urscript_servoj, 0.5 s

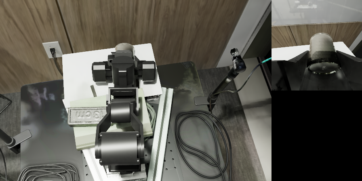R joints -6 75 10 40 -1 0, 325 -33 88, 90 -9 -42, -10 -100 0, 57. Camera -196 -1 904, 44 -6 -89, -13 -99 0
servoj([-0.1078, 1.3129, 0.1719, 0.7050, -0.0105, 0.0030])
rq_move(86)

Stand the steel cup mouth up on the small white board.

servoj([-0.1063, 1.3175, 0.1738, 0.6992, -0.0061, 0.0002])
rq_move(37)
